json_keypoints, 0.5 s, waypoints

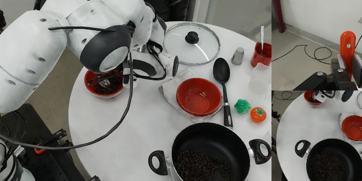R 448 276 136, -45 84 -31, 88 47 -2, 15. Camera 68 -480 1072, 36 46 -81, 79 -62 0
{"arm": {"points": [502.5, 176.0, 173.1, 432.7, 268.2, 136.5, 463.8, 284.7, 135.8]}}

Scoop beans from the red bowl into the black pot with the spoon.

{"arm": {"points": [492.6, 182.3, 178.6, 436.1, 267.3, 114.8, 453.8, 276.6, 114.6]}}
